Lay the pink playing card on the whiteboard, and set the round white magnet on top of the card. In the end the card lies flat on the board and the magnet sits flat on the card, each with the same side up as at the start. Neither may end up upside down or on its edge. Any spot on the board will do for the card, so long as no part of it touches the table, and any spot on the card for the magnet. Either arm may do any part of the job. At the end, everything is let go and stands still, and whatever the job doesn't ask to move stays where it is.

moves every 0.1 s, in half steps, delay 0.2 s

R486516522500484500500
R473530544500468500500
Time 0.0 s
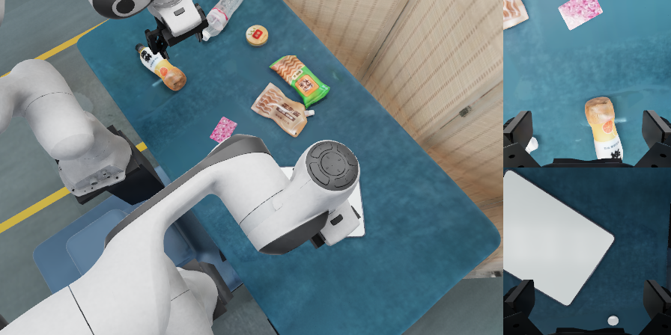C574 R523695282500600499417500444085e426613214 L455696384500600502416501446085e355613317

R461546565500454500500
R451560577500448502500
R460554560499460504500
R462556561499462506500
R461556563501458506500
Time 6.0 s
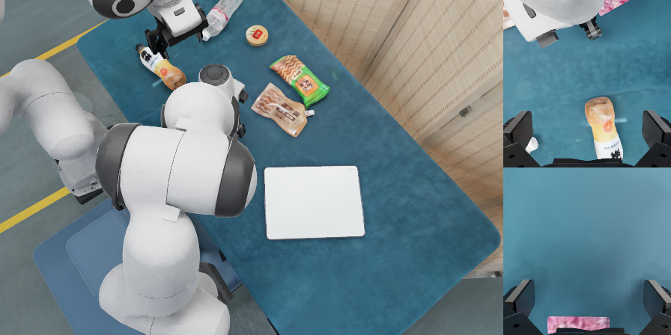C574 R475772360500600499587500451085e472623284 L455696384500600502416501446085e355613317

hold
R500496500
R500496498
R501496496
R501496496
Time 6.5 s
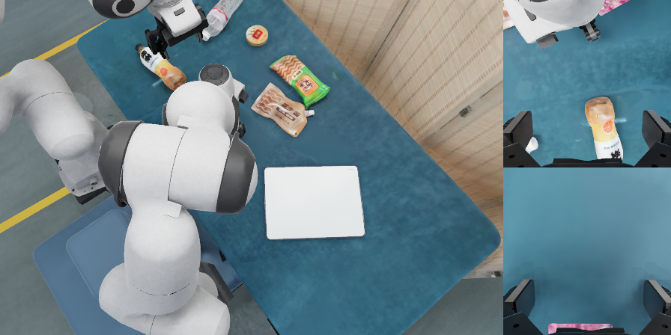C574 R475773361500600499587500450085e472624286 L455696384500600502416501446085e355613317

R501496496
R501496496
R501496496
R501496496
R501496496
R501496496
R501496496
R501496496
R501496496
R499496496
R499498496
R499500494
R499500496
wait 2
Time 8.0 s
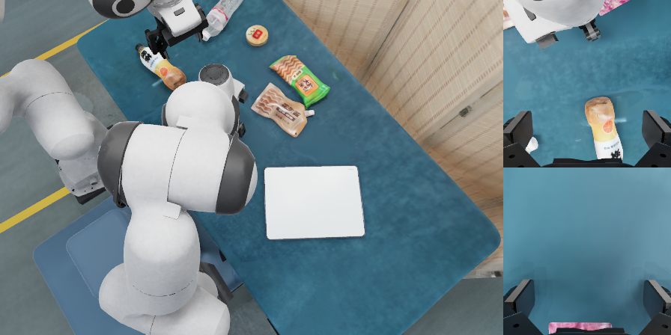C574 R475773361500600499587500450085e472624285 L455696384500600502416501446085e355613317

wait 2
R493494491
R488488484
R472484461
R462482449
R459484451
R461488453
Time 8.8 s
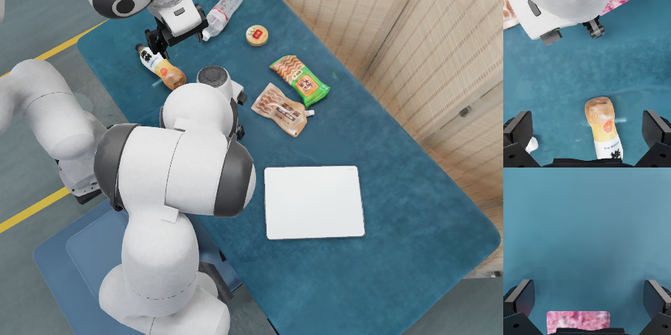C574 R475772359500600499587499450085e471623284 L455696384500600502416501446085e355613317

R466494462
R471498469
R479500480
R482504487
R485506491
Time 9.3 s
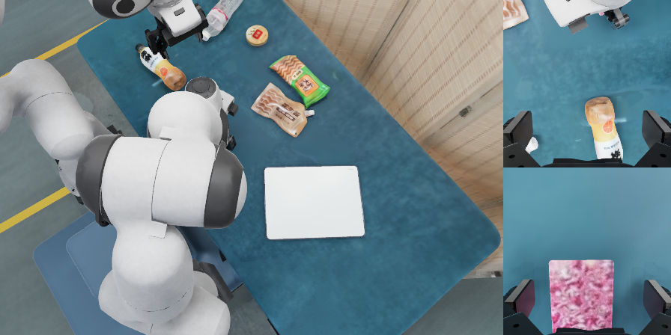C574 R468770349500600498587499450085e468619279 L455696384500600502416501446085e355613317

R483508491
R483508491
R483508491
R485508491
R488506496
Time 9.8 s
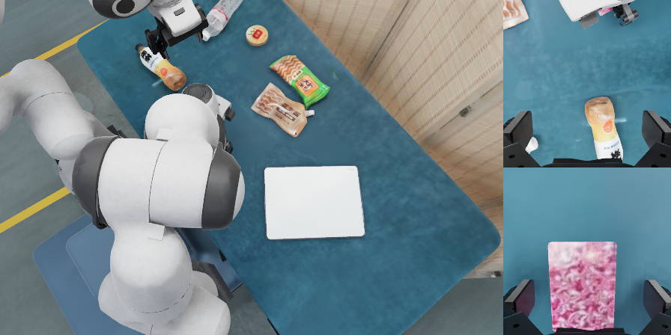C574 R466771346500600498587499450085e467618278 L455696384500600502416501446085e355613317

R492504501
R495502503
R497500506
R499500508
R499500508
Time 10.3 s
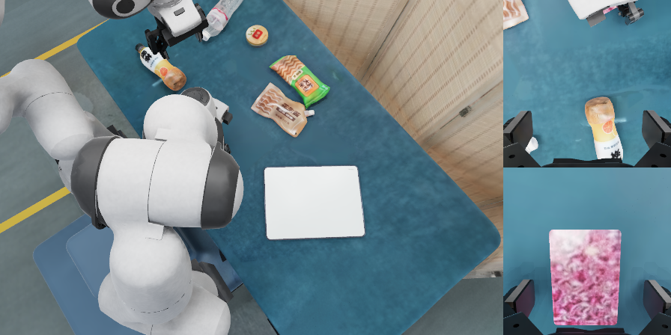C574 R464772344500600498587499450085e467618279 L455696384500600502416501446085e355613317

R499500506
hold
hold
hold
hold
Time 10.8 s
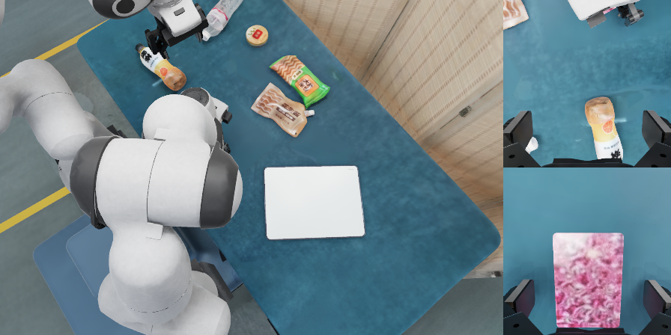C574 R464772345500600499587500450085e467618279 L455696384500600502416501446085e355613317

R500504500
R500504500
R498506500
R498506500
R498506502
R500506502
R500506502
R500506502
R500506502
R500504502
R500504502
R500504502
R500504502
R499502504
hold
R501500504
R501500504
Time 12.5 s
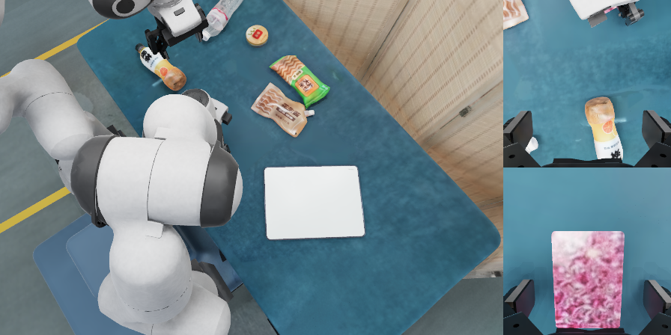C574 R464773344500600499587500450085e467618279 L455696384500600502416501446085e355613317

R501500504
R501500504
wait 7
R500498500500500500482
R500498500500500500482
R500498498500500500482
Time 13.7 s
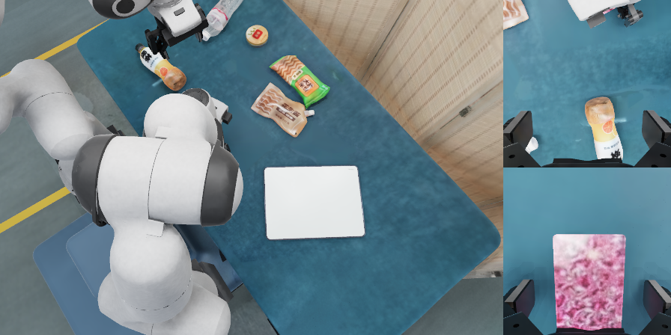C574 R464773345500600499587500450085e467619279 L455696384500600502416501446085e355613317

hold
R500498498500500500495
R500498498500500500495
R500498498500500500491
R500498498500500500495
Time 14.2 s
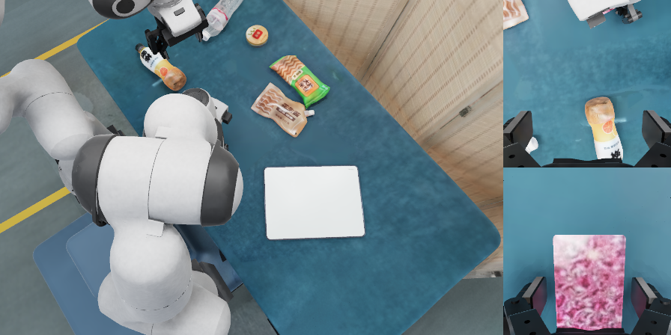C574 R464773345500600499587500450064e467619279 L455696384500600502416501446085e355613317

R500498498500500500493
hold
R498500498500500500494
hold
R498502498500500500460
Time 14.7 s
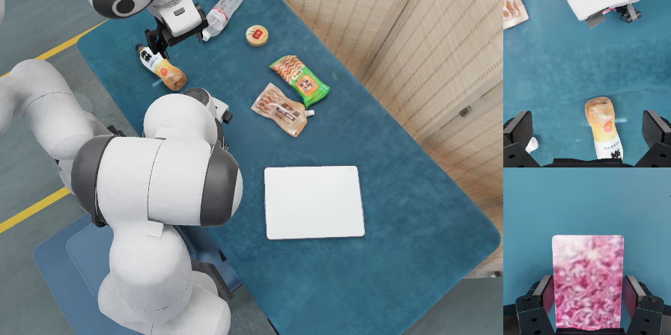C574 R464773345500600499587500450055e467618279 L455696384500600502416501446085e355613317

R497500495500500500460
R499488494500500500460
R503476492500500500460
R519452485
R532430475
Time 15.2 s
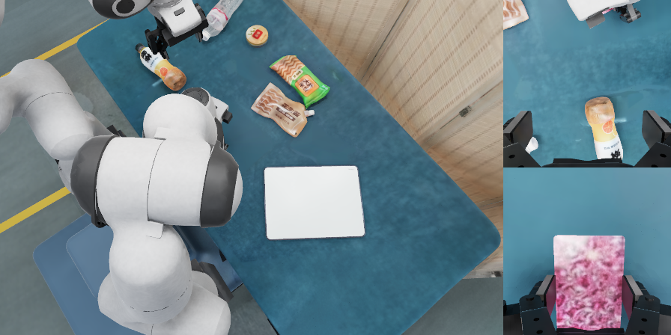C574 R464773345500600499587500450051e467618278 L455696384500600502416501446085e355613317

R555428460
R572434443
R580448430
R554466440
R552478442
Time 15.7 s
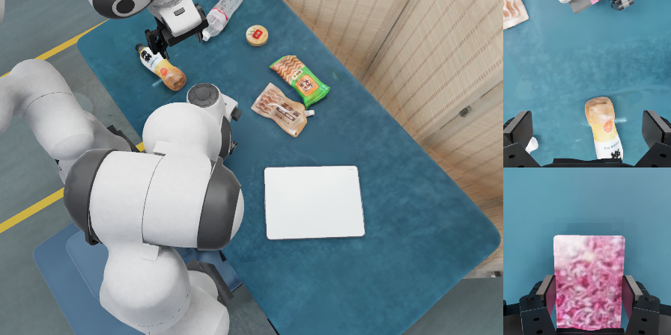C574 R473765343501600500586499450051e467614272 L455696384500600502416501446085e355613317

R552484442
R563488437
R551488448
R557486447
R561486447
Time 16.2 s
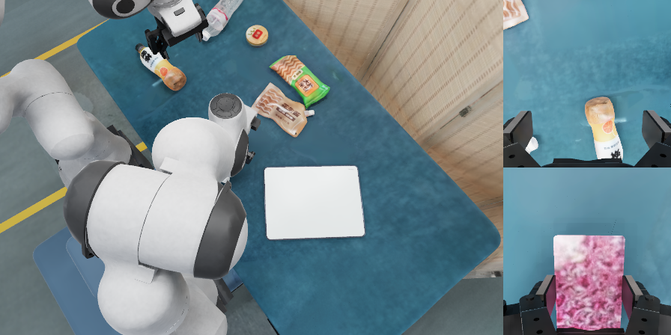C574 R484763336501600499586499450051e469612266 L455696384500600502416501446085e355613317

R570486443
R552486452
R555488450
R557488449
R568488444
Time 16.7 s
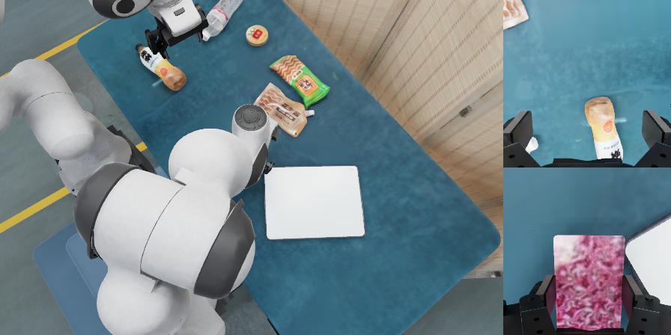C574 R497763328500600498586499450051e472611263 L455696384500600502416501446085e355613317

R552488454
R556488452
R557488451
R566488446
R550488455
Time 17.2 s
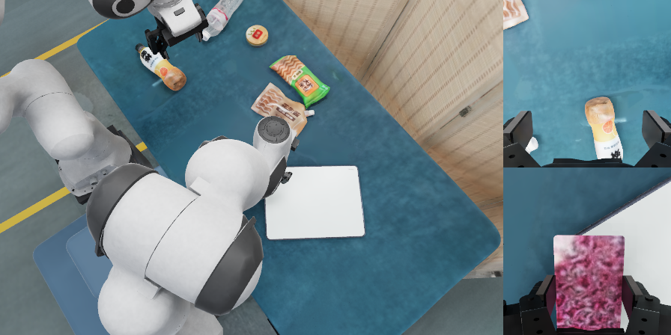C574 R510763320500600498586499450051e475611260 L455696384500600502416501446085e355613317

R549496459
R544504465
R542510468
R539516470
R534520475
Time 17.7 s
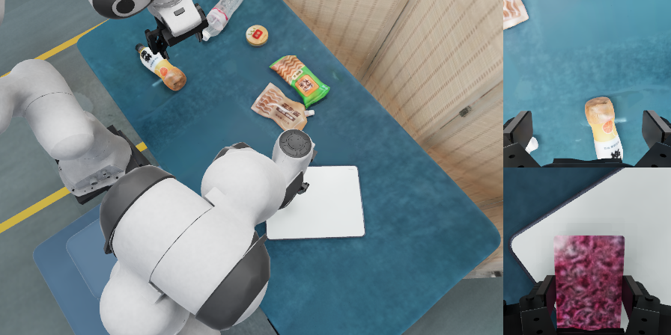C574 R521763313501600498586498450051e478611258 L455696384500600502416501446085e355613317

R523518483
R518520491
R512522498
R512522500
R512524498
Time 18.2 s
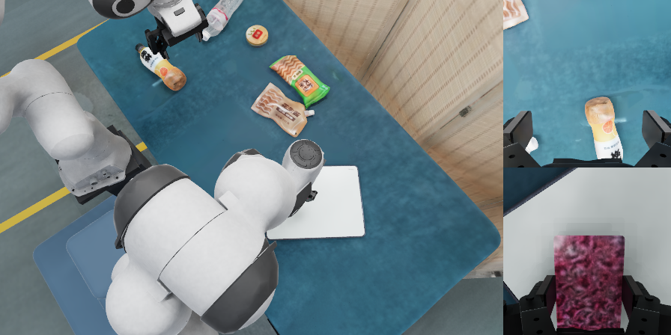C574 R526765308501600498586499449051e480612258 L455696384500600502416501446085e355613317

R515524496
R515524496
R515520496
R512514498
R510510500
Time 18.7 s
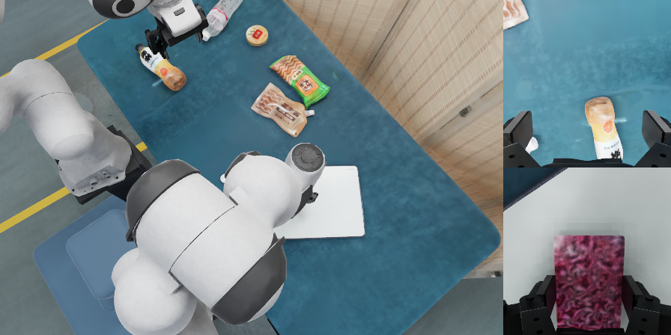C574 R527768308500600498586499449051e483613260 L455696384500600502416501446085e355613317

R510506500
R508504499
R506504499
R504504501
hold
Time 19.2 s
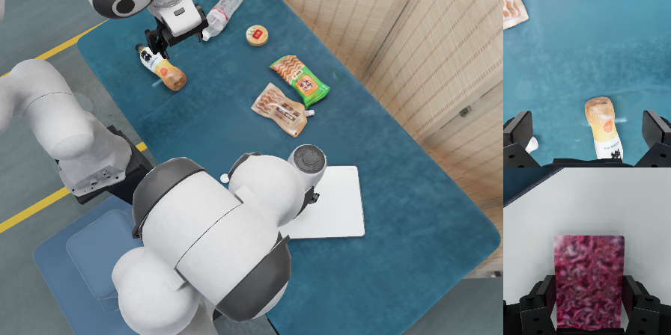C574 R528769307500600499587499450051e485614261 L455695384500600502416501446085e355613317

hold
R497500504
R495498503
R495498503
R495498503
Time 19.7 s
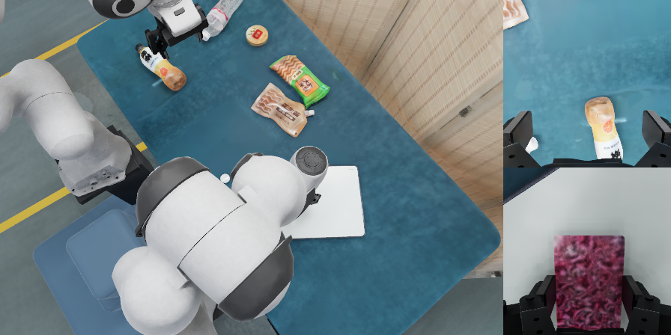C574 R529770307500600499587500450051e486615261 L455696384500600502416501446085e355613317

hold
hold
hold
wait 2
R500498498500500500514
R500498498500500500506
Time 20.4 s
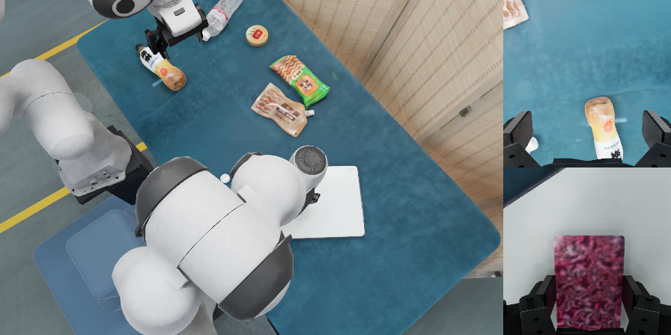C574 R529770308500600500587500450051e485615261 L455696384500600502416501446085e355613317

R500498498500500500506
hold
R496490499500500500528
R490480500500500500528
R465468506500500500527
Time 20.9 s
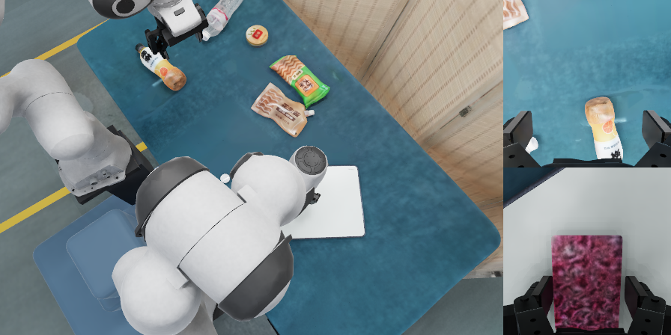C574 R529770308500600500587500450057e485614261 L455696384500600502416501446085e355613317

R442454511500498500515
R415456512
R399462510
R393472507
R392480507
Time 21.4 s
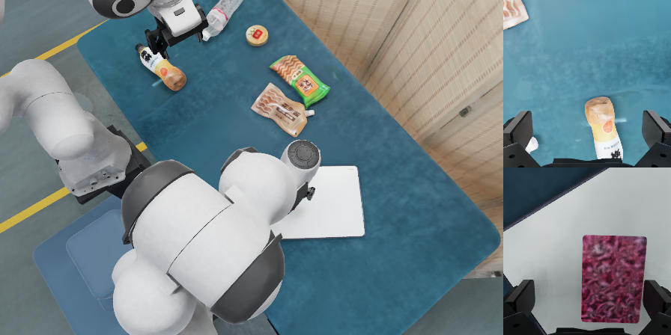C574 R524767311499600501588501452085e482613260 L455696384500600502416501446085e355613317

R393484507498506498500
R400488506498506498500
R401488508498506498500
R401490508
R405490509
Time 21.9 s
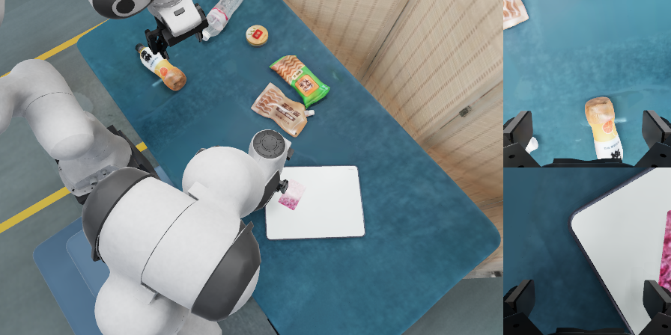C574 R505765315499600500588501452085e474610259 L455696384500600502416501446085e355613317

R409496509
R418500507
R429504503
R441506501
R458506497
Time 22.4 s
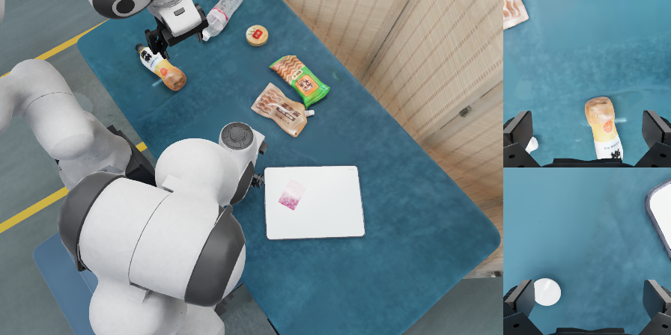C574 R488765320498600499587501452085e469609260 L455696384500600502416501446085e355613317

R468512495
R477518494
R479522494
R481526493
R483528493
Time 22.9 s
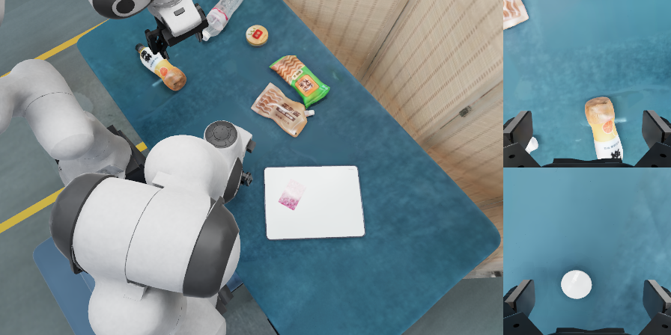C574 R480766321499600500587501451085e467610261 L455696384500600502416501446085e355613317

R485528495
R485528495
R486522498
R490518498
R494512499
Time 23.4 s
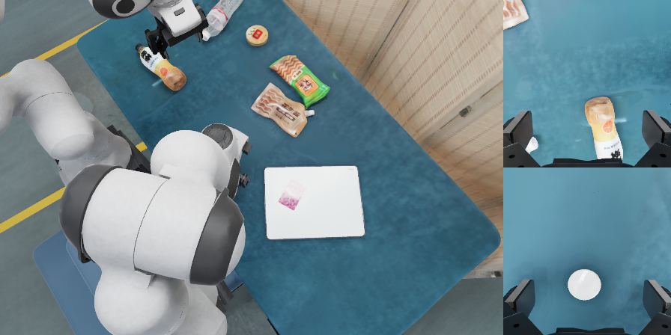C574 R478769321499600500587500451085e468611264 L455696384500600502416501446085e355613317

R496508499
R498508500
R496508501
R496508501
R496506501
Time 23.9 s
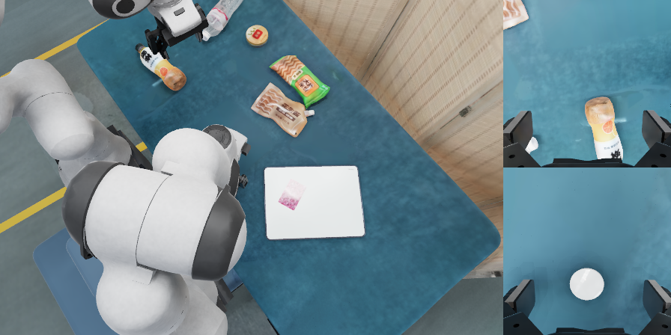C574 R477770321500600500587500451085e469612266 L455696384500600502416501446085e355613317

R498504502
hold
hold
hold
hold
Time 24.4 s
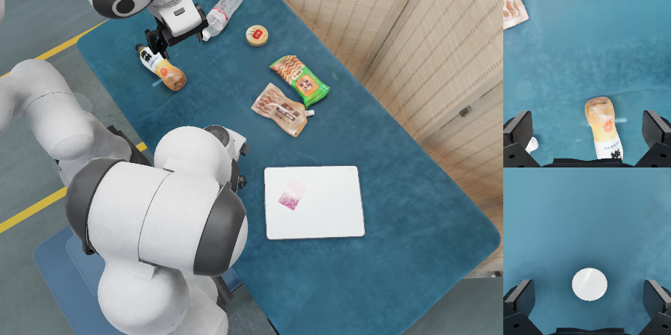C574 R477771320500600499587500450085e469612267 L455696384500600502416501446085e355613317

hold
hold
R500498498500500500460
R500498498500500500460
R500498498500500500460
R500500498500500500472
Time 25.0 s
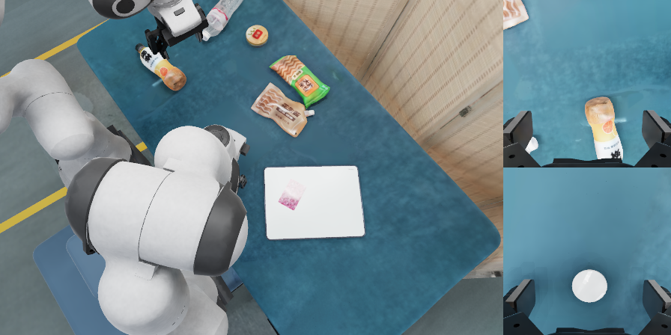C574 R477771321500600499587500450084e469612267 L455696384500600502416501446085e355613317

R500500498500500500488
R500498498500500500495
R500500498500500500495
R500500498500500500495
R500498498500500500493
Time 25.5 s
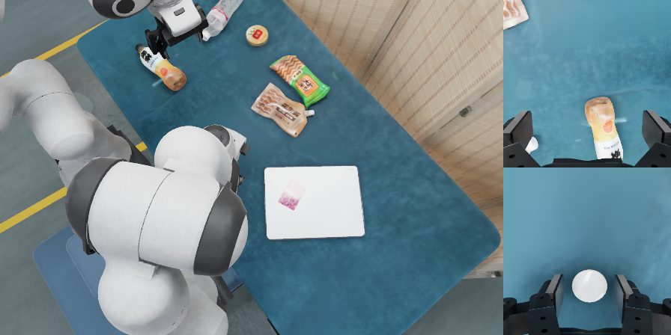C574 R477771321500600499587500450040e469612267 L455696384500600502416501446085e355613317

hold
R500500498500500500494
hold
R500498498500500500495
hold
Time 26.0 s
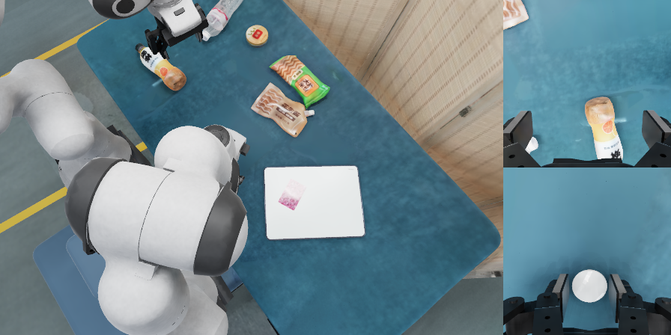C574 R477771321500600499587500450031e469612267 L455696384500600502416501446085e355613317

hold
R500500498
hold
hold
R500500498500500500472
R500500498500500500472
